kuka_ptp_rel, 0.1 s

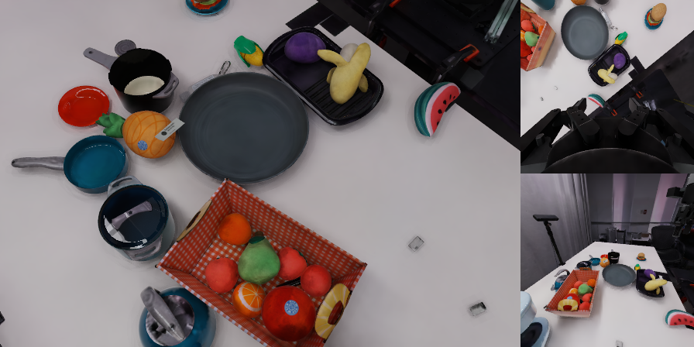R joints -202 -112 115 -91 -90 18, 350 6 348, -2 2 -100, -65 -76 0, 85. Camera 884 314 753, -29 -34 -89, -75 66 0

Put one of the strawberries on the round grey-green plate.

PTP_REL {A1 2.29, A2 3.81, A3 -1.86, A4 -2.02, A5 -0.03, A6 -0.63}
